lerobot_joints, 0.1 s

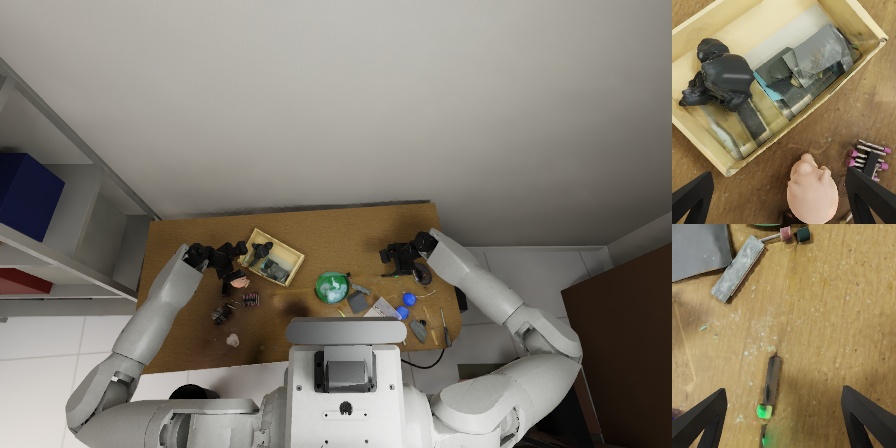R joints -32 -56 57 99 -3 -17 65, 478 -202 86, -8 46 -88, 99 17 0, 71. L joints -1 61 -16 -103 8 32 61, 482 343 116, 15 -45 -88, -93 -37 3, 83. Camera 67 21 1315, 43 -2 -90, -3 -100 1
{"right_j1.pos": -32.3, "right_j2.pos": -56.4, "right_j3.pos": 57.0, "right_j4.pos": 99.3, "right_j5.pos": -2.7, "right_j6.pos": -16.7, "right_j7.pos": 64.9, "right_grip.pos": 79, "left_j1.pos": -0.7, "left_j2.pos": 61.4, "left_j3.pos": -16.0, "left_j4.pos": -102.7, "left_j5.pos": 7.8, "left_j6.pos": 31.9, "left_j7.pos": 60.9, "left_grip.pos": 92}

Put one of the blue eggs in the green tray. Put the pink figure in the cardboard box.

{"right_j1.pos": -33.5, "right_j2.pos": -58.4, "right_j3.pos": 59.2, "right_j4.pos": 100.7, "right_j5.pos": 0.8, "right_j6.pos": -9.7, "right_j7.pos": 68.9, "right_grip.pos": 80, "left_j1.pos": -5.9, "left_j2.pos": 62.8, "left_j3.pos": -12.4, "left_j4.pos": -104.7, "left_j5.pos": 9.9, "left_j6.pos": 32.4, "left_j7.pos": 58.2, "left_grip.pos": 91}
